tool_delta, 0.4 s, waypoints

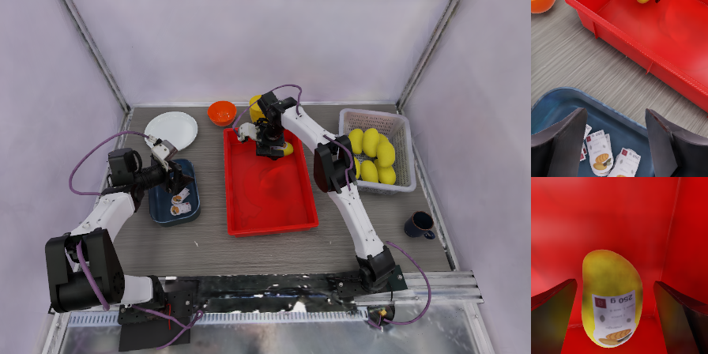R 27 888 673, -30 95 12, -11 -16 98, 76. L -248 771 493, 66 37 65, 71 -1 -71, 58. Camera 923, 0 85 52, 100 0 0

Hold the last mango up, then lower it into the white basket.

R499500499500499501501 L500500500500500500501
